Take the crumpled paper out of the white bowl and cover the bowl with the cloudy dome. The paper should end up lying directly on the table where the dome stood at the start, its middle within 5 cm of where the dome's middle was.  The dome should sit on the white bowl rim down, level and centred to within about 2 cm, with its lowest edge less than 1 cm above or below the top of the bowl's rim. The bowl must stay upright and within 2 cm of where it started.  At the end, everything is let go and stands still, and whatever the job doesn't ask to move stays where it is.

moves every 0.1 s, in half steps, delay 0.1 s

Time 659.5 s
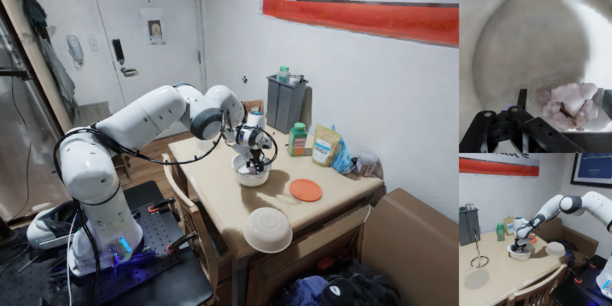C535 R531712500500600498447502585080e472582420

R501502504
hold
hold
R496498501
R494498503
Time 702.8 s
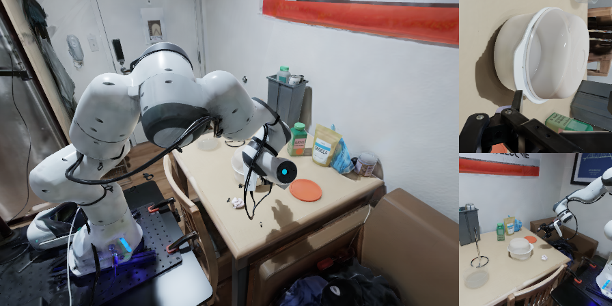C535 R533666457489558581491418557089e471545360

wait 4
R503500504
R503500504
R503500504
R503500504
R503500504
R503500504
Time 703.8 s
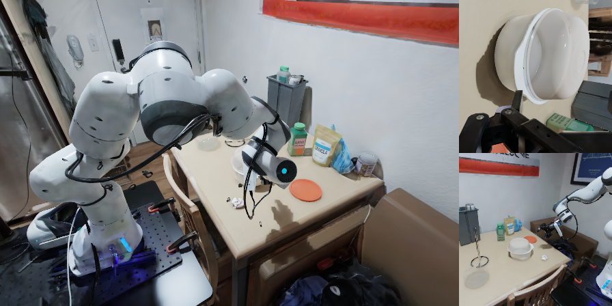C535 R532666457488558581492419558089e470545360

R502502502
hold
hold
hold
R504500501
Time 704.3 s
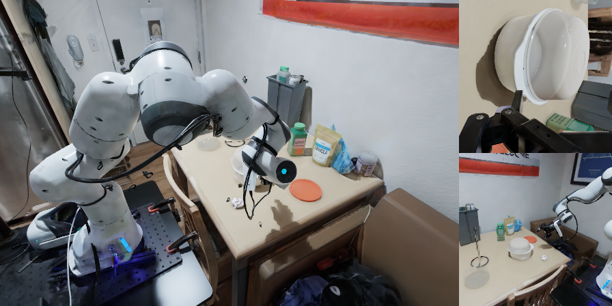C535 R532667457488558581492419557089e470545360

R504498501
R506498501
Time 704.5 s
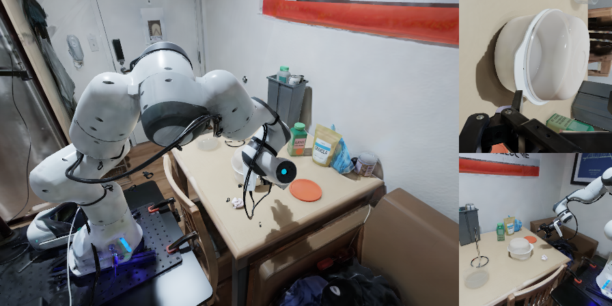C535 R532667457488558581492418557089e471545360

done
